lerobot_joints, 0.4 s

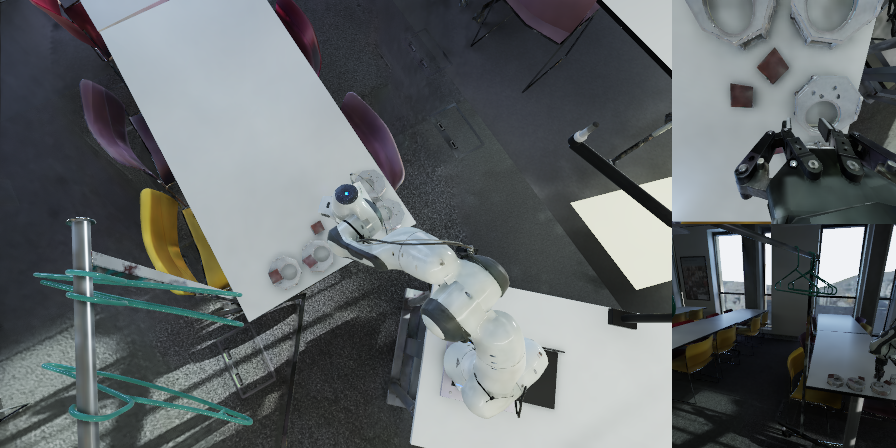R joints -40 36 3 -104 -1 139 -79, 517 -394 69, -1 1 -100, -67 75 1, 50. Camera 469 -36 1442, 6 -25 -97, -98 -22 0
{"j1.pos": -40.0, "j2.pos": 36.2, "j3.pos": 3.0, "j4.pos": -103.5, "j5.pos": -0.8, "j6.pos": 138.5, "j7.pos": -79.1, "grip.pos": 57}

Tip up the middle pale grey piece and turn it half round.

{"j1.pos": -39.8, "j2.pos": 39.4, "j3.pos": 2.9, "j4.pos": -102.3, "j5.pos": -1.0, "j6.pos": 140.7, "j7.pos": -78.9, "grip.pos": 58}
